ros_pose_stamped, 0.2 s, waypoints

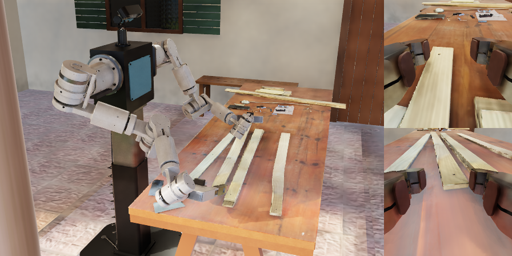R 475 -112 21, 12 93 -34, 99 -14 -3, 92. L 448 772 39, -16 93 -34, 99 16 -3, 88. Camera 945 -1676 888, -32 88 -34, 94 34 0
right_pose: {position: {x: 0.4748, y: -0.1120, z: 0.0208}, orientation: {x: -0.622, y: -0.530, z: -0.428, w: 0.386}}
right_gripper: {position: 0.0924}
left_pose: {position: {x: 0.4476, y: 0.7719, z: 0.0386}, orientation: {x: -0.537, y: -0.618, z: -0.361, w: 0.445}}
left_gripper: {position: 0.0878}

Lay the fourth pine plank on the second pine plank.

right_pose: {position: {x: 0.4652, y: -0.1118, z: 0.0211}, orientation: {x: -0.622, y: -0.531, z: -0.423, w: 0.391}}
right_gripper: {position: 0.0847}
left_pose: {position: {x: 0.4475, y: 0.7720, z: 0.0387}, orientation: {x: -0.537, y: -0.619, z: -0.362, w: 0.445}}
left_gripper: {position: 0.0849}
